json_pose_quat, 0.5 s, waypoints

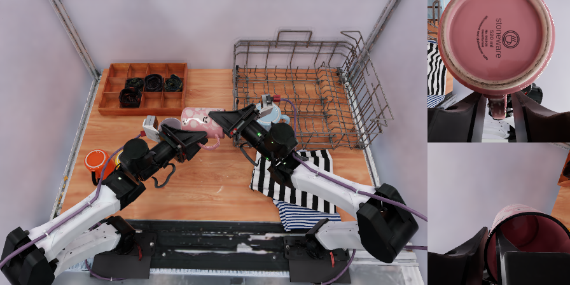R 284 18 326, 66 73 19, 32 -4 -95, 10. L 237 52 287, 72 -70 -3, 4 0 100, 31. Camera -166 -1 948, 50 3 -86, 2 -100 -2
{"right": {"position": [0.284, 0.018, 0.326], "rotation": [0.675, -0.619, 0.147, -0.373], "gripper": 0.010}, "left": {"position": [0.237, 0.052, 0.287], "rotation": [0.645, 0.657, 0.289, 0.263], "gripper": 0.031}}

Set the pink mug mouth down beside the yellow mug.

{"right": {"position": [0.283, 0.018, 0.330], "rotation": [0.681, -0.612, 0.146, -0.373], "gripper": 0.000}, "left": {"position": [0.239, 0.053, 0.290], "rotation": [0.638, 0.662, 0.289, 0.266], "gripper": 0.000}}
